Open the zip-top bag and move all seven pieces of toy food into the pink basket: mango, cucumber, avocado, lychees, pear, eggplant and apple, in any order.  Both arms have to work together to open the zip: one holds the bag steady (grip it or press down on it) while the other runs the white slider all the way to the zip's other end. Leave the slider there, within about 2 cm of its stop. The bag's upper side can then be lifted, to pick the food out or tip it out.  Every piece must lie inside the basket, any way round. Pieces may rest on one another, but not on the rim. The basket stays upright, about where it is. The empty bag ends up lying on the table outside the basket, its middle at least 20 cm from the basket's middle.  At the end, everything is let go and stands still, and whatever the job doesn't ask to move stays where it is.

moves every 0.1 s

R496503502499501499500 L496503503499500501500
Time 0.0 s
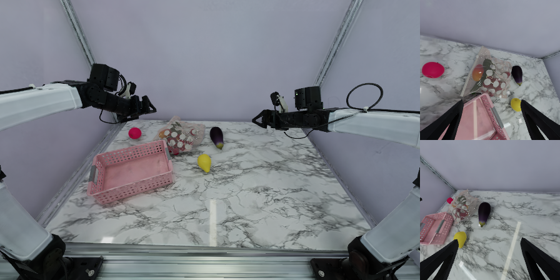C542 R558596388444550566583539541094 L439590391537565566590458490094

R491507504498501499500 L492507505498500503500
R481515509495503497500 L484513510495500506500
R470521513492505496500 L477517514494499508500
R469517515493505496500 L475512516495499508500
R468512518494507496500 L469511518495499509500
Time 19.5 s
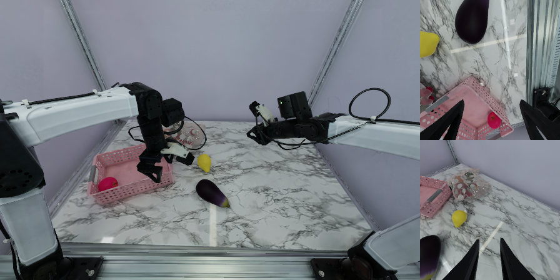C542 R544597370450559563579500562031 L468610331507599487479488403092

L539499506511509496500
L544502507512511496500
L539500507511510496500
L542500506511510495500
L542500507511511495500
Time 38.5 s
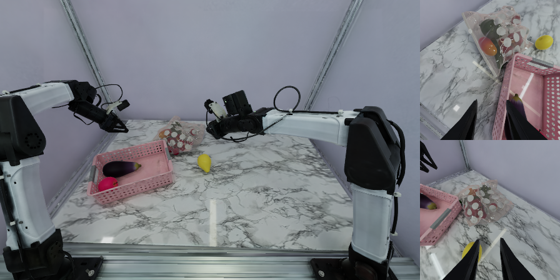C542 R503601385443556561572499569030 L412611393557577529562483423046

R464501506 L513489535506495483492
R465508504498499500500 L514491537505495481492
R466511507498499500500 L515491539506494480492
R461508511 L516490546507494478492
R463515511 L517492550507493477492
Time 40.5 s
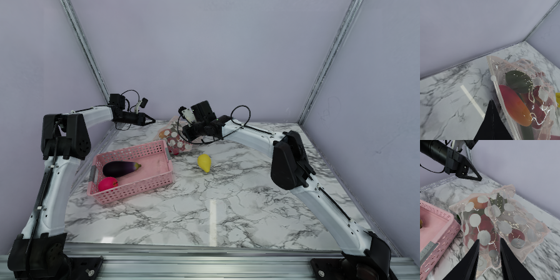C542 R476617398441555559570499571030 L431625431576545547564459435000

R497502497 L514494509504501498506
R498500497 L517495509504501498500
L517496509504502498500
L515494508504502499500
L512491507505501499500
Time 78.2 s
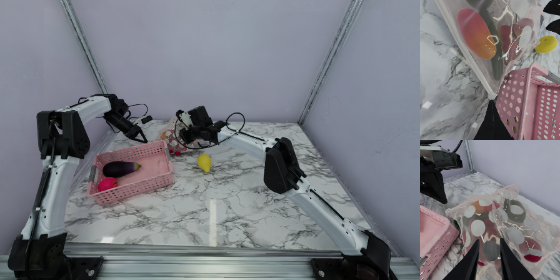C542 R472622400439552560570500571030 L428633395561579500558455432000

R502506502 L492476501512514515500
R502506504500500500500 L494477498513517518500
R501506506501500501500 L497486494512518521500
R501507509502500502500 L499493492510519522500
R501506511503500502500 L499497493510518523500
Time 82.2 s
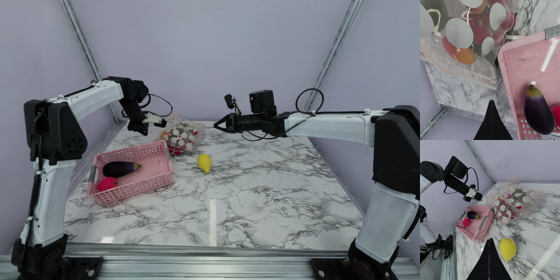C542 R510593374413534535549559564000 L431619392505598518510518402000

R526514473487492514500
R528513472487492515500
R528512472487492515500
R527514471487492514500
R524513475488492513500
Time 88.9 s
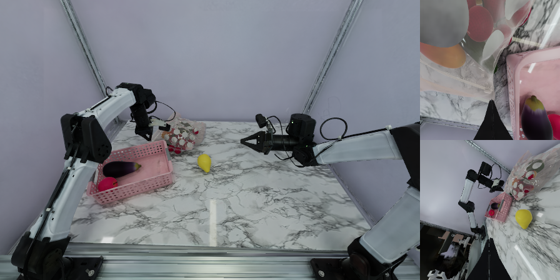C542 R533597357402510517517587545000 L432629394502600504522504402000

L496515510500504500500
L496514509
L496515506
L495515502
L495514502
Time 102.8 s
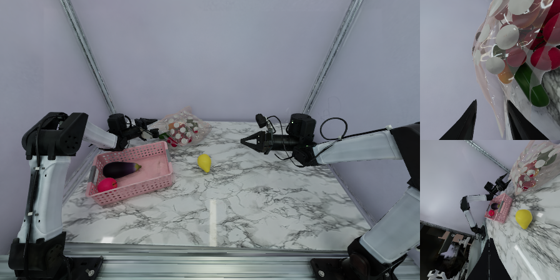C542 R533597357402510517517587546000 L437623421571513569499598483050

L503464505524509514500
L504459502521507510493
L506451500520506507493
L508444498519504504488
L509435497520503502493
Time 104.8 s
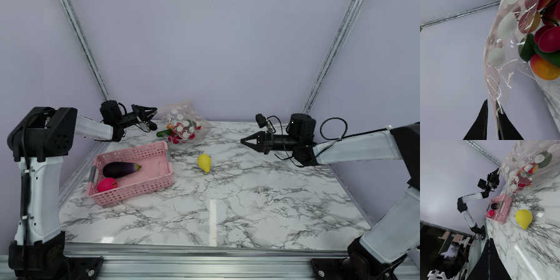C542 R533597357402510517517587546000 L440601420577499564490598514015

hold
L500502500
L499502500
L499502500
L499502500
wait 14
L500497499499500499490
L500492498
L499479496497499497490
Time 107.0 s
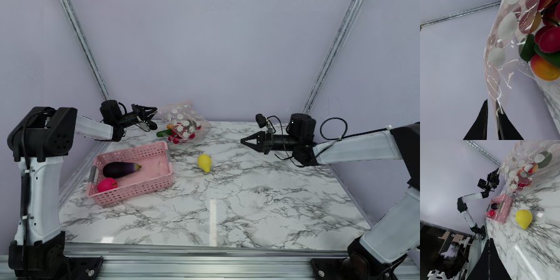C542 R533597357402510517517587546000 L440601420577499564490599513015

L499466493496498496490
L497453489496498494490
L496447486495498494490
L490452479495498494490
L485458473494497495490
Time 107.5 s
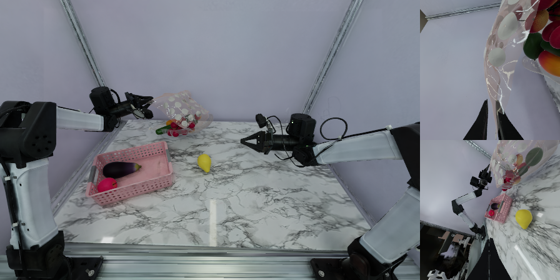C542 R533597357402510517517587546000 L440584415576498565496600507015

L480467468495497496490
L474473467495497498490
L473480472497497499490
L473484470497498499490
L475486467
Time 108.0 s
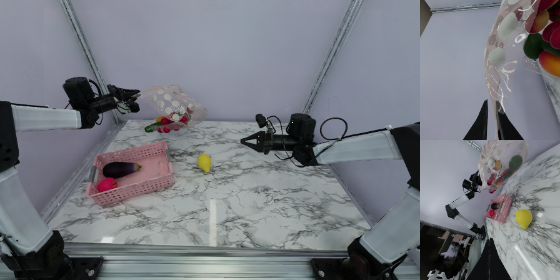C542 R533597357402510517517587546000 L432573405573499569498600503015

L481491471497500500490
L480490469
L479490467499501500490
L479494466
L476495464498501501490
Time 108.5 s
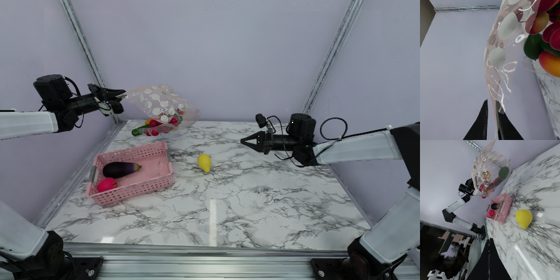C542 R533597357402510517517587546000 L424568393571501570499600500015

L477494464
L479496465498502501490
L481498469498502501490
L485501475498503501490
L488505479498503501490
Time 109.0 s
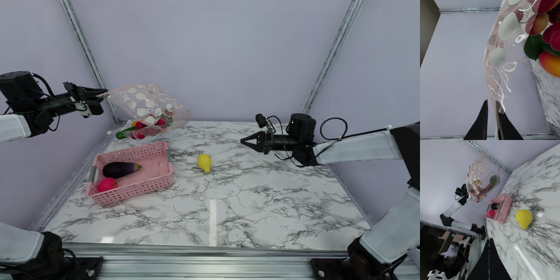C542 R533597357402510517517587546000 L416562381570502571499600499015

L490507483498503501490
L492508486498502501490
L493507489
L493506490
L493507491
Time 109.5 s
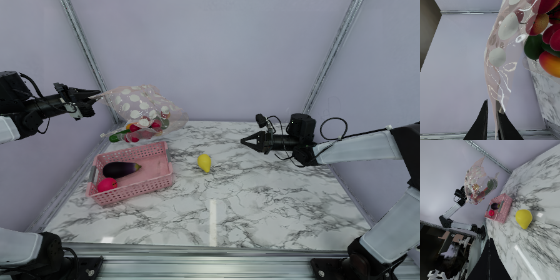C542 R533597357402510517517587546000 L412561375571503570499600497015

L493507491
L493507491
L495507493
L496507496
L498508498
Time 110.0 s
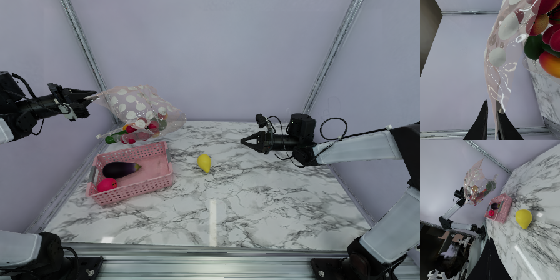C542 R533597357402510517517587546000 L411560373571503570499600497015

L498509499
L497509500
L497509500
L498508500
L498506501
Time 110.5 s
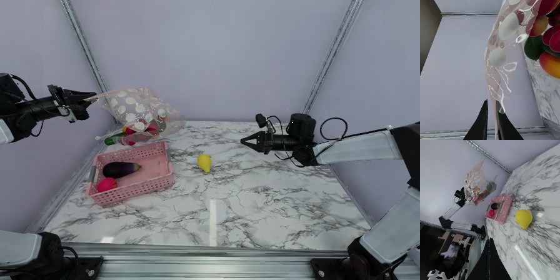C542 R533597357402510517517587546000 L411562372572503570499600497015

L499504502
L499502502
L499502502
L499502503
L499502502
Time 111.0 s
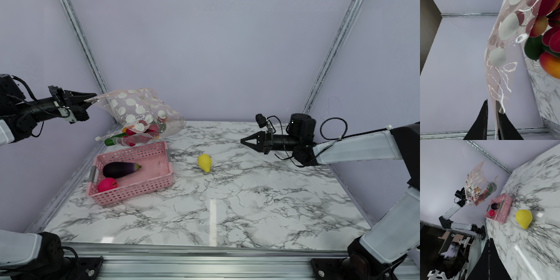C542 R533597357402510517517587546000 L411562373572503569498600497015

L499501502
hold
hold
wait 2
L503499493498501500490
L506499486496502500490
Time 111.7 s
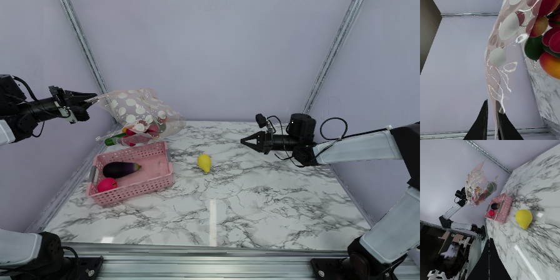C542 R533597357402510517517587546000 L411562373572503569498600497015

L511499473493503500490
L517497460491505500490
L518496458492506500490
L520498455489507499490
L520505455486507497490
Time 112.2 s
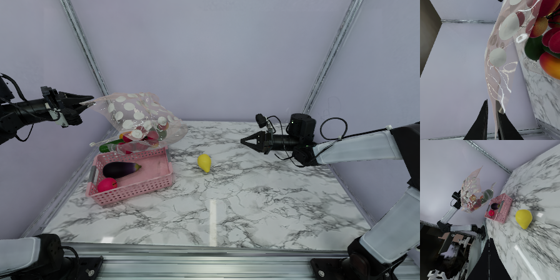C542 R533597357402510517517587546000 L414560363574508566496600493015

L519508454484507497490
L517506456483506496490
L514506460481505495490
L508506471478503493490
L503504479477502491490
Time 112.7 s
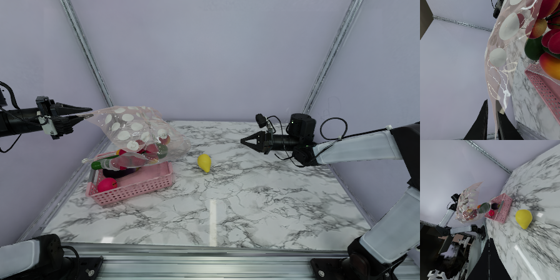C542 R533597357402510517517587546000 L418564350576519562499596472015

R496500500499499501500 L499504485478500490490
R492501501 L497507490478499489490
R480501503496497504500 L496508494479498488490
R469502507494496506500 L496506497480497487490
R458504510491495508500 L495503499481496487490
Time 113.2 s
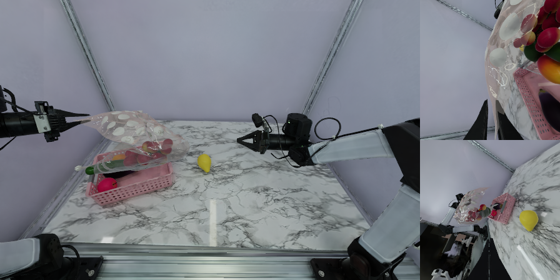C542 R528596357401507514513589543000 L414569350575526560510587451015

R454506511489495509500 L494502501481495487490
R454503512489495510500 L494501502482494487490
R453500513489495511500 L494502503482493487490
R466498510492497509500 L497500501485495489490
R466499510492497510500 L497501501486495489490
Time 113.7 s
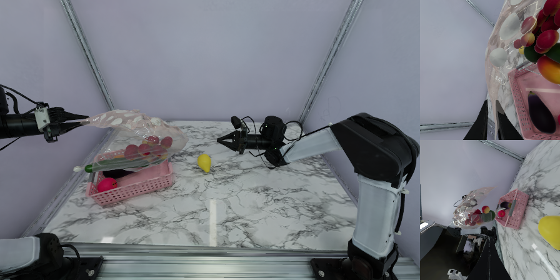C542 R511598360400499506501595532000 L411572352574528562522576438015

R465500509491497510500 L497502502486494489490
R469500510493498509500 L498500501488495490490
R464504508491497508500 L498502502487494490490
R463504508490497509500 L498505503486494489490
R469501510492498508500 L498505502488495490490
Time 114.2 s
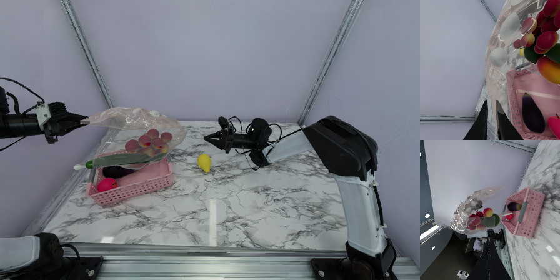C542 R498598363401489501489596524000 L409573354571530563532566432015

R466505509490497508500 L498507502488495490490
R464508509489497508500 L499508501488495490490
R470505510491498507500 L500507500489496491490
R467508508490498507500 L500506500490496492490
R469509507489497507500 L501505499492497493490
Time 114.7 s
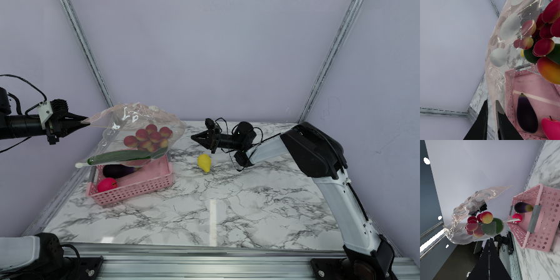C542 R486598365402481497480597514000 L408575355569531565540558429015

R472506509491498507500 L502504499493498494490
R474508508491498506500 L503503498494499495490
R479510506491499504500 L503501497496500496490
R481508506493499505500 L504501497496501496490
R483508506494500504500 L504501497497501496490
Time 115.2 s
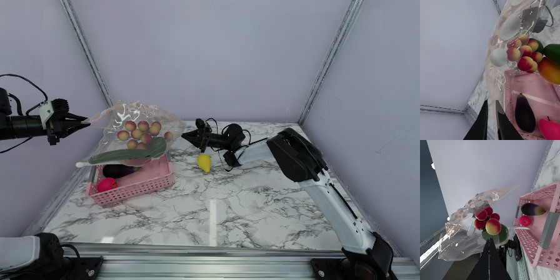C542 R477598367404474495473596507000 L407576356568532565542555428015

R485510505494500503500 L504501497497501496490
R488511505494500502500 L504500497497501497490
R489510505495500502500 L504500497498501498490
R488511505495501502500 L503500497
R488512505495501502500 L503499498
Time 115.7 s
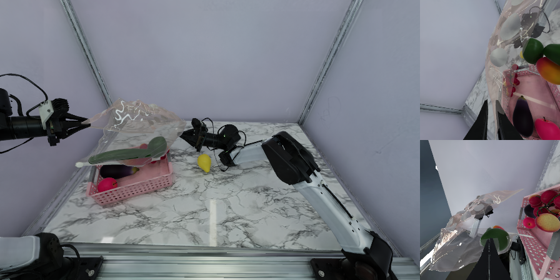C542 R474597368405470494470595504000 L408576355569533565544552427015

R489514504495501501500 L503499499
R492514503495501500500 L502498499
R494514503496501500500 L502498500
R496513504496501500500
R496512504496501500500
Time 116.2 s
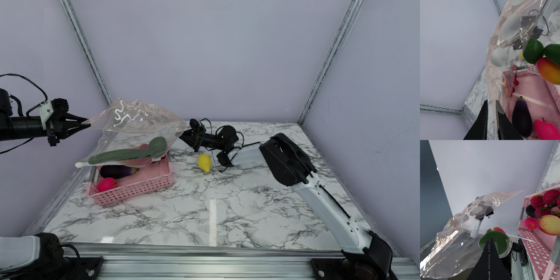C542 R472598368405469494469595502000 L408576355569533564544551427015

R496513503496501500500
R497513503497502499500
R497512503497502499500
R498508501
R499504500
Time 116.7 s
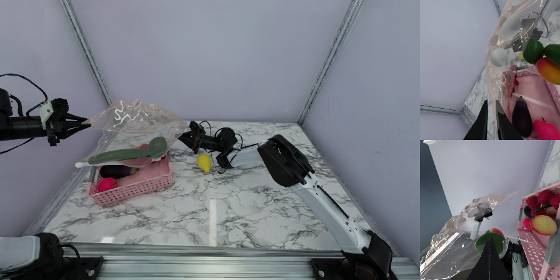C542 R471600369405469496469595500000 L408576355569532564544551426015

R499502500
R500502500
R500502500
R500502500
R500502500
R500502500
R500502500
R500502500
R500502500
R501502500
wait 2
R498500499
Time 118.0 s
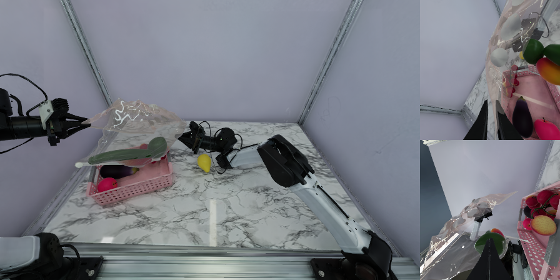C542 R471601369405469496469595499000 L408576355569532564544552427015

R496499499499499500500
R490496498498499500500
R485493497497499500500
R479490496496499501500
R476486496495499501500
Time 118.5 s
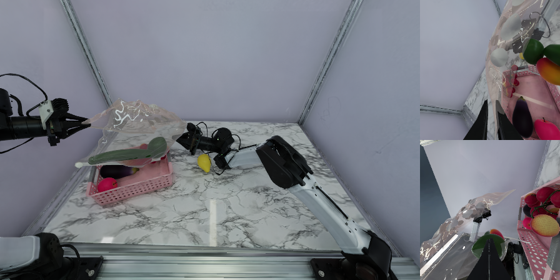C542 R467601368405471496471596496000 L408576355569532564544552427015

R475485497495499502500 L499500499
R475485499493499501500
R477488501494500501500 L498502497499498498490
R479491503494501500500 L497504496498497497490
R482495504495501501500 L495508492496493495490
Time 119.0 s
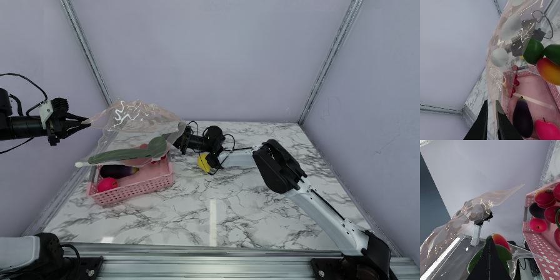C542 R458598366405470496471595491000 L408576355569532565545552427015

R485497505497501501500 L493513489493490493490
R487499505 L490516487491488491490
R489500504498502501500 L488516488491487490490
R490498504 L487518490489486490490
R490495504 L488519492489486490490
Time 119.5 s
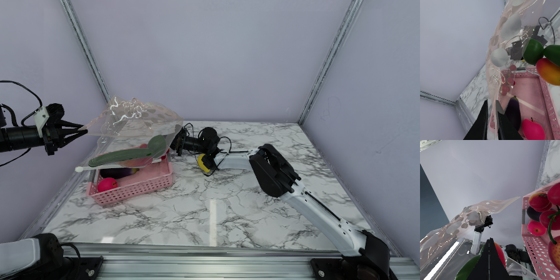C542 R454601368404471499472595488000 L406580350565531570557541429015

R492492503 L490514495491489493490
R494492504501502502500 L490514498490489494490
R495493505501503502500 L489515500489489494490
R496492504501502502500 L489516500490490495490
R495491504502502503500 L489517499490490495490
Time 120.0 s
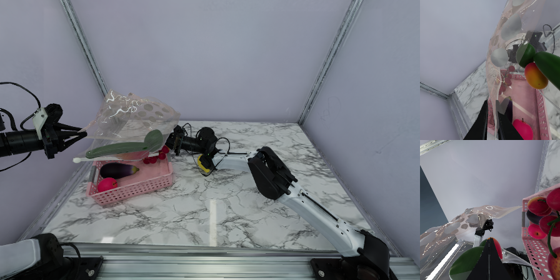C542 R452602369404471501472595487000 L405582349563531571565530430015

R495493503502502502500 L489517499490490495490
R495492504503502502500 L489516499490490495490
R496493503503502502500 L490516500490490496490
R497491502503502502500 L490514500492491497490
R498491501503502503500 L491513500494493499490
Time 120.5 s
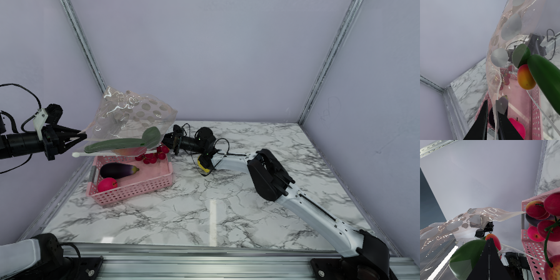C542 R451603371404472502472595487000 L404584349561533572570520432015

R499490500503501503500 L492511499496494500490
R499489499504501503500 L492510500497495501490
R499489498504501503500 L492510500497495501490
R499489498504501503500 L492510500497495501490
R499489498503500503500 L493509500498496501490
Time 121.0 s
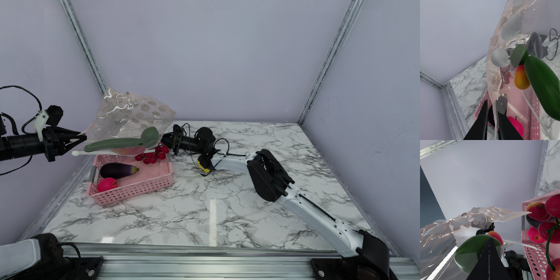C542 R451602371404471503471595488000 L403585349559534573572518433015

R500491499503500502500 L496505500499497501490
R500495499 L498502500
R500498498
R501498499
R500498498
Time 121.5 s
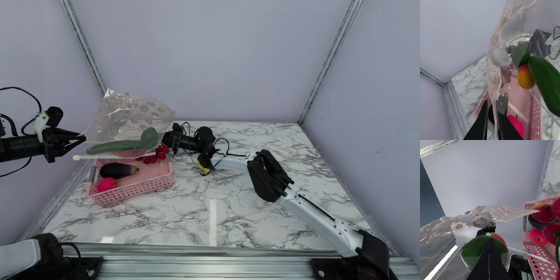C542 R450601371405470503470595490000 L402586349557535574574518435015

R500498499
R501498499
R500498499
R500498499
R500498499
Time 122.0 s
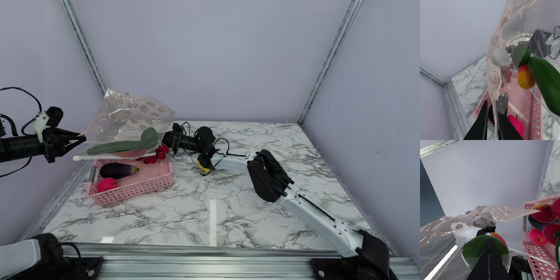C542 R450601371405470503470595490000 L402586349557535574574518435015

R501498499
R500498499
R500498499
R500498499
R500498499
R500498499
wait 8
R501498501 L500500500
R501497501 L499500500499499500490
R501494503500501499500 L498500501497498499490
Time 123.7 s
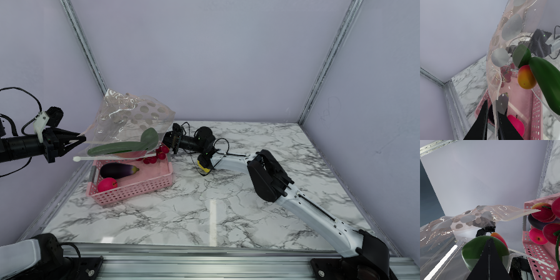C542 R450601371405470502470595490000 L402587349557536574574518435015

R502492506500502499500 L497501501495497498490
R503489508500503498500 L497501501494496497490
R503486509500504498500 L497499502493495496490
R504484509500504499500 L497497502494496496490
R504480509500504499500 L497496502494495496490
